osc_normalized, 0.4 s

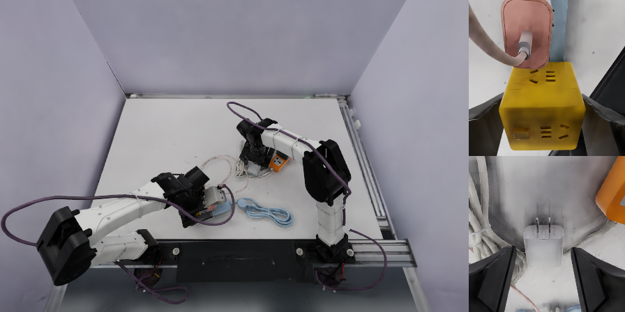R 336 -75 44, 23 -10 -97, -41 -91 0, 58. L 130 164 54, 5 -22 -97, -95 -31 2, 75. Camera -112 12 853, 52 0 -86, -1 -100 0

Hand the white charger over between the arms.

[-0.002, -0.003, -0.006, 0.002, 0.004, 0.005, -0.15, 0.001, -0.005, 0.012, -0.009, -0.002, 0.001, -0.65]
